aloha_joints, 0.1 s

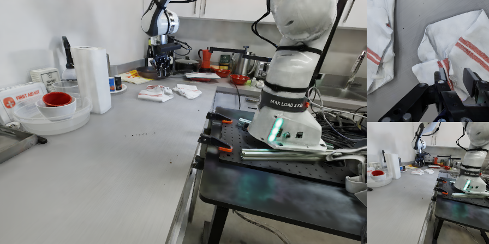R joints -26 39 -13 -96 1 136 0, 527 -435 140, -7 -11 -99, 59 80 -13, 30. Camera 179 567 373, 17 -87 -45, -97 -23 7
[-0.458, 0.680, -0.231, -1.683, 0.011, 2.377, -0.002, 0.34]

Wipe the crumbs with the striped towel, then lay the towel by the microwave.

[-0.487, 0.746, -0.215, -1.583, 0.037, 2.338, -0.021, 0.34]
